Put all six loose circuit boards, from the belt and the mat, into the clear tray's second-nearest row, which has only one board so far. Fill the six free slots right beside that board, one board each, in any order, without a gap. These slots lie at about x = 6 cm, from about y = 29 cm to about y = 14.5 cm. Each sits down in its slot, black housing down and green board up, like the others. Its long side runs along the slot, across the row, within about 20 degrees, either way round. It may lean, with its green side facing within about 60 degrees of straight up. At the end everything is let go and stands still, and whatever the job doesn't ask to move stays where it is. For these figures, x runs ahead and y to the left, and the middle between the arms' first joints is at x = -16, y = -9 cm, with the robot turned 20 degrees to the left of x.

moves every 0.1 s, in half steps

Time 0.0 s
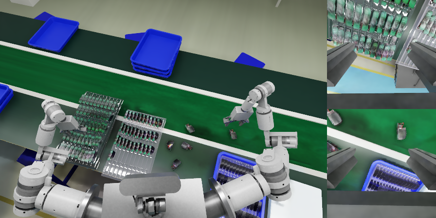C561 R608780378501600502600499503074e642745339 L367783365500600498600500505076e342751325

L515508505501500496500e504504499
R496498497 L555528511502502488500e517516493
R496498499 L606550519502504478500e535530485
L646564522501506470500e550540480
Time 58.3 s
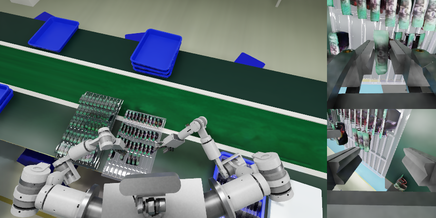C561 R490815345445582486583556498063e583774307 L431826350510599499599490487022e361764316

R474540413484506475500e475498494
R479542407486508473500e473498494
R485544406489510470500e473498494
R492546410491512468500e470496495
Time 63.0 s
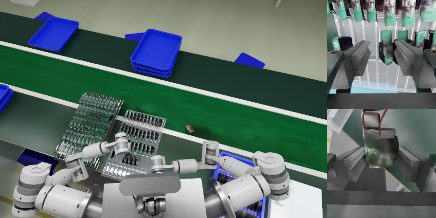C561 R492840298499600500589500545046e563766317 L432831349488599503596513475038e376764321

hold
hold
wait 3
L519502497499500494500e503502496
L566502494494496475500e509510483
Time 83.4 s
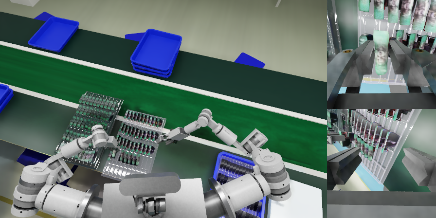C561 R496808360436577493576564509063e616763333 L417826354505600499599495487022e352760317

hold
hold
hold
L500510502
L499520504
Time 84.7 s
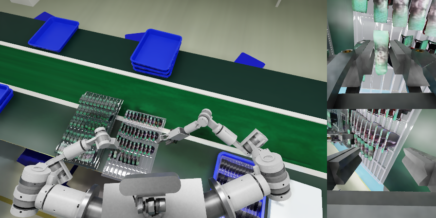C561 R496808360436577493576564509063e616763333 L416837355503600499599496486022e353761315

L502514498502514514500
L504512499506520523500
L506506501507514521514
L504502499504508515509
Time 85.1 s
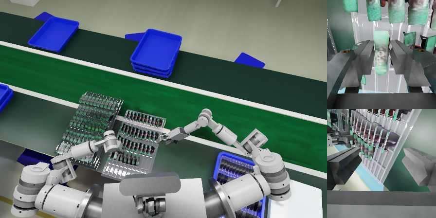C561 R496808360436577493576564509063e616763333 L417839354490599502596510475028e359762319

L502490500501504508506
L502478500
L502472500
L504472499
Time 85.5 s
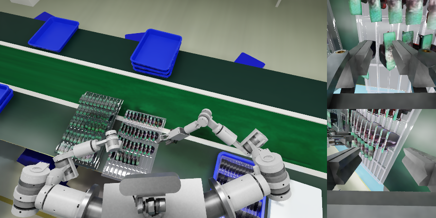C561 R496808360436577493576564509063e616763333 L417836355487599503596513474031e362761321

L506472499500500500509
L508472499500500500509
L504484499500500498507
hold
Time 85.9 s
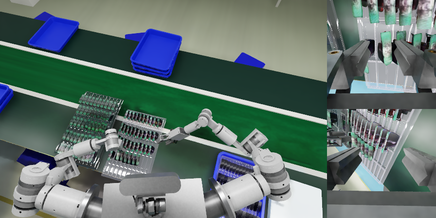C561 R496808360436577493576564509063e616763333 L419830354488599503596512474038e363760322

hold
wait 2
L502478500e507496507
L504430501e516488525
L502396502e522480536
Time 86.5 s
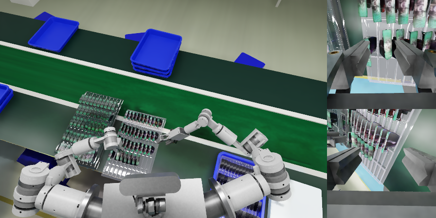C561 R496808360436577493576564509063e616763333 L419824354488599503596512475038e364760324

L500412502e519482531
L500460502e510492516
L500492500
hold
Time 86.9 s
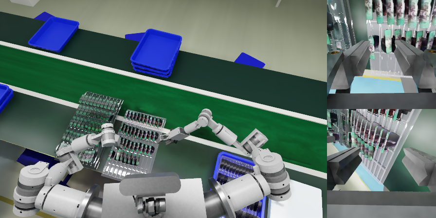C561 R496808360436577493576564509063e616763333 L419813355488599503596512474038e366757328

hold
hold
hold
hold
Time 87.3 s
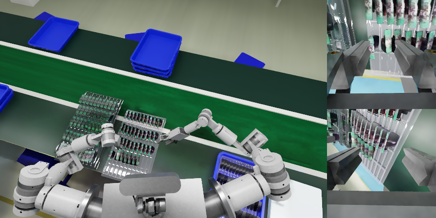C561 R496808360436577493576564509063e616763333 L419813355488599503596512474038e366757328

hold
hold
hold
hold
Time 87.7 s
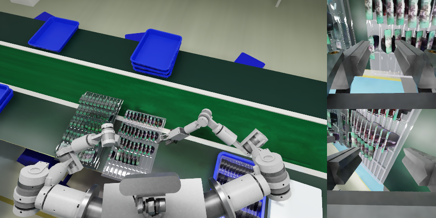C561 R496808360436577493576564509063e616763333 L419813355488599503596512474038e366757328

hold
hold
hold
hold
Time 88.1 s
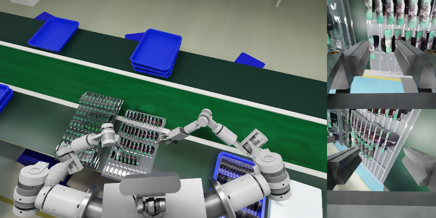C561 R496808360436577493576564509063e616763333 L419813355488599503596512474038e366757328

done
